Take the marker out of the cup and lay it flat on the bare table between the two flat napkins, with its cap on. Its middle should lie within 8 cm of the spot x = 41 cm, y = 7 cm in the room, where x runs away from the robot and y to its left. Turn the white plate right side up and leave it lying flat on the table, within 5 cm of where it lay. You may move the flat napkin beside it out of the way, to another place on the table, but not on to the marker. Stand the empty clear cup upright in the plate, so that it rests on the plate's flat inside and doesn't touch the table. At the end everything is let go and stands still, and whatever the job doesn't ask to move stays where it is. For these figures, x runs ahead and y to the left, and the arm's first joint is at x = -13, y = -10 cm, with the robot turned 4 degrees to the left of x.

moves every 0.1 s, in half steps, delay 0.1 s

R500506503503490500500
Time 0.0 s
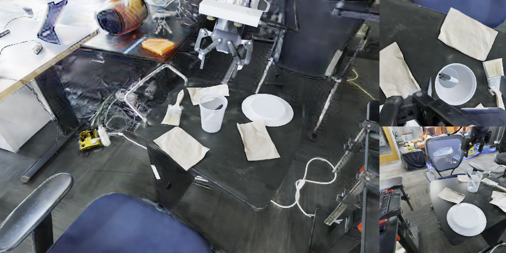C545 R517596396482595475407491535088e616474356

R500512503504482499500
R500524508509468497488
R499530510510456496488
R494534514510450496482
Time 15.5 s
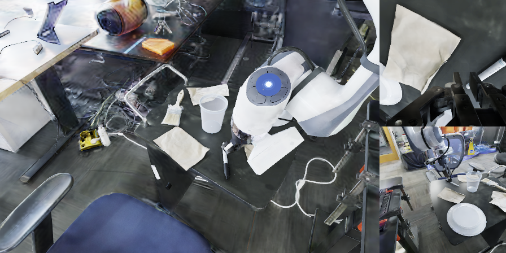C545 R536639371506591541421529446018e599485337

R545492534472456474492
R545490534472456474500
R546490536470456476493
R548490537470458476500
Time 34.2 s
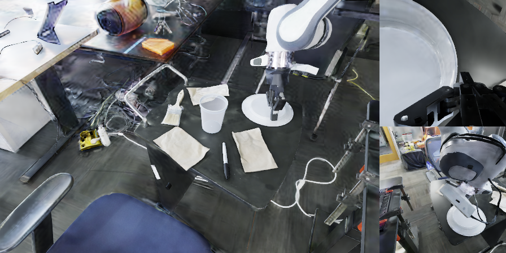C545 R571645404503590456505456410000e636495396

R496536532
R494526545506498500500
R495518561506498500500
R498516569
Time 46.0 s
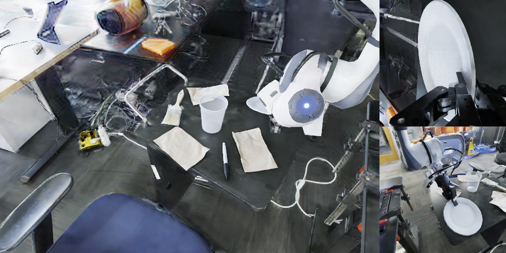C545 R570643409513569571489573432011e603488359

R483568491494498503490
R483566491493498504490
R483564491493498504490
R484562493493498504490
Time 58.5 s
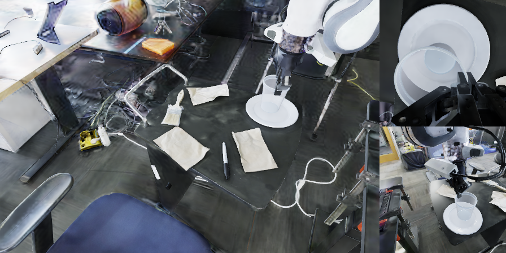C545 R571624414501600510484510402006e634471371

R507512493
R506512494
R504506496
R503500497
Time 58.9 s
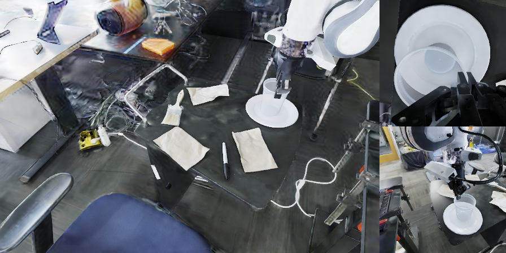C545 R571627413502600510485510402006e633473372

R504496499
R506496497
R506496497
R506496497
R506496497
R506496497
R506496497
R506496497
R506496497
R506496497
R506496497
R504496499
R504496499
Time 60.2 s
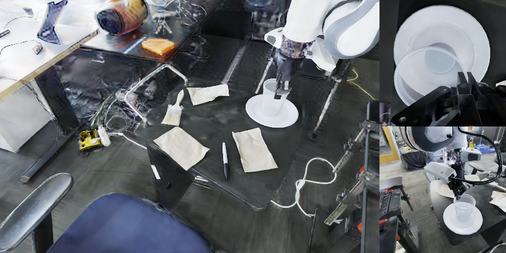C545 R571627413502600510485510402006e632473372

R501496501
R501496501
R499496501
hold
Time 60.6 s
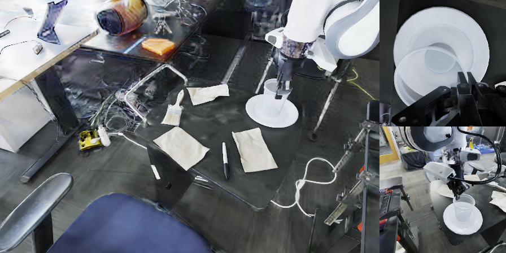C545 R572627413502600510485510402006e633472372

hold
hold
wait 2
R500500500500500500530
R500500500500500500530
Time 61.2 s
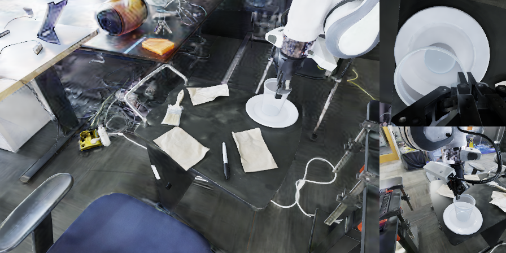C545 R572626413502599510485510402007e633472372

R500500500500500500527
R500500500500500500518
R499488499500500500509
R500478497
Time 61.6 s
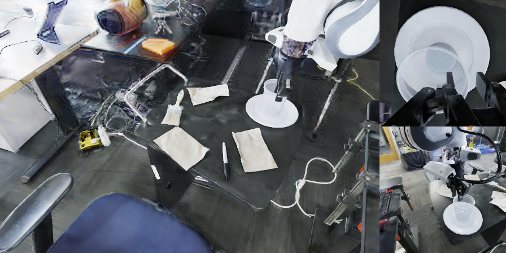C545 R572626413502599510485510402035e633472372

R500452494
R501430490
R504408487
R506394486
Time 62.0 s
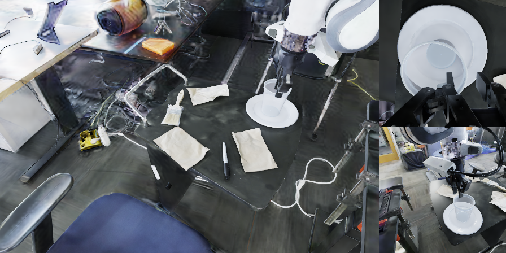C545 R571620413501599510483510402036e635469368

R510420487
R510450490
R511480492
R507498493
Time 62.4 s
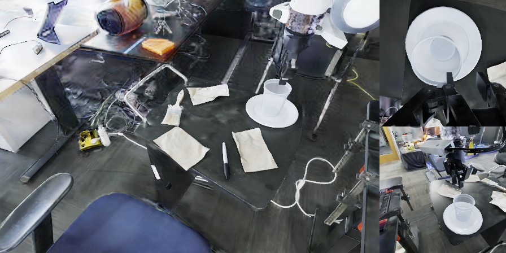C545 R571609412501599512483512402036e640463360

R504504496
R501504496
hold
hold
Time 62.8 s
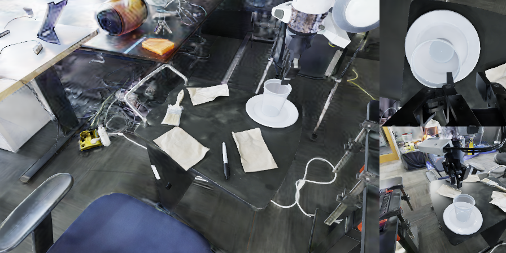C545 R572609411502599511484511402036e640463359

hold
hold
hold
hold
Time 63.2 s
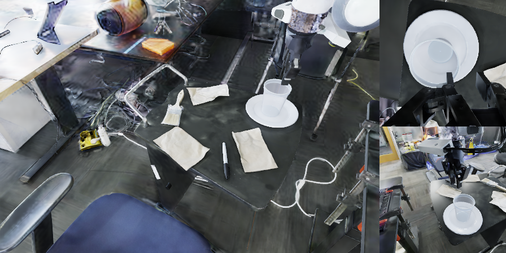C545 R572609411502599510485510402036e640463359

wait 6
R497500503
R497500503
R497500503
hold
hold
hold
hold
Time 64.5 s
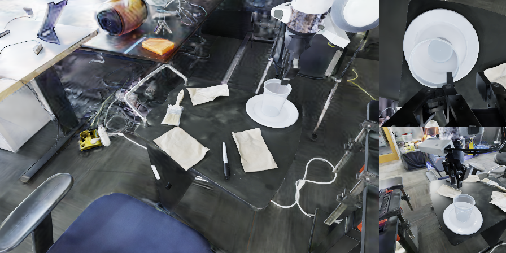C545 R571609411502599510485510402036e640463359

hold
hold
hold
hold
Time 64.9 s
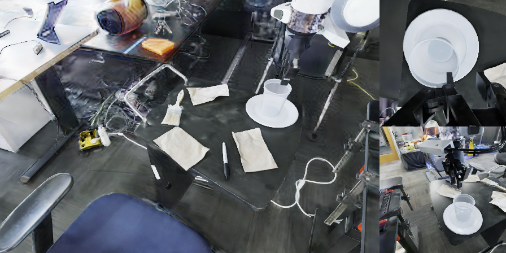C545 R571609411501599510485510402036e640463359

hold
hold
hold
hold
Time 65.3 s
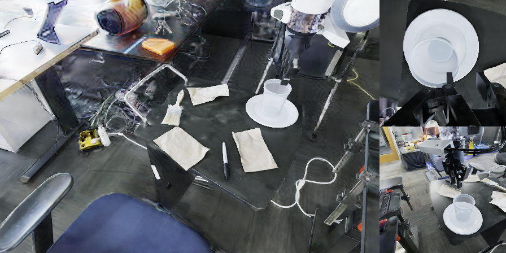C545 R571609411501599510485510402036e640463359

hold
hold
hold
hold
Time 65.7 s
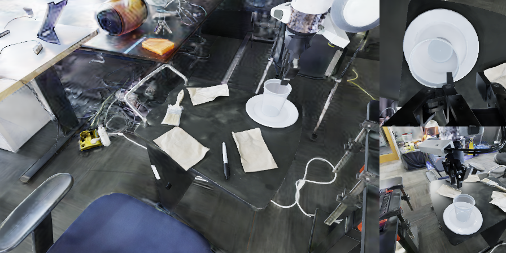C545 R571609411501599510485510402036e640463359

done
